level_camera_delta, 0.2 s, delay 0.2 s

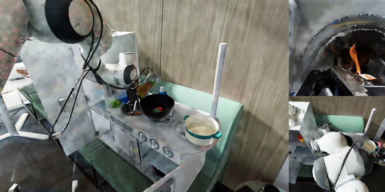R -50 482 797, 9 99 7, -47 10 -88, 67. Camera 880, 0 43 90, 100 0 0

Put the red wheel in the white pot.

R499498499500500500499
